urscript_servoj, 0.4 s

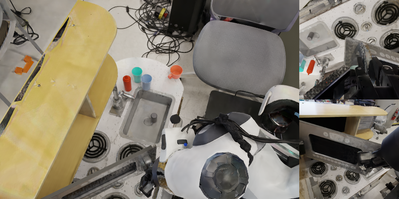R joints 12 -8 8 -153 -42 157 79, 449 142 407, 35 -14 -93, 36 93 0, 22. Camera 397 305 1090, 16 -46 -88, -94 -34 0
servoj([0.2050, -0.1349, 0.1312, -2.6727, -0.7335, 2.7482, 1.3728])
rq_move(191)

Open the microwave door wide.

servoj([0.2144, -0.1539, 0.1485, -2.6858, -0.7117, 2.7387, 1.3590])
rq_move(255)
